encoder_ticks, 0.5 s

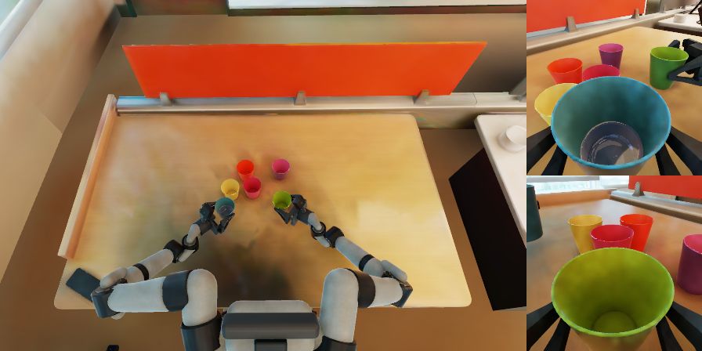R joints -17 51 -49 -98 36 -18 -18, 472 -54 79, 56 81 -17, 82 -57 0, 69. L joints -24 73 -62 -106 47 -33 -12, 429 163 120, 67 -72 -17, -73 -68 0, 71. Camera -25 11 1219, 48 1 -88, 0 -100 -1
1858,2625,1491,928,2462,1839,1847,69,1776,2878,1346,838,2583,1671,1910,71

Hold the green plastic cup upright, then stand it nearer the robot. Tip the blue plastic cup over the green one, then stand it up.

1855,2638,1478,927,2453,1819,1757,62,1697,2869,1353,784,2603,1760,1844,64
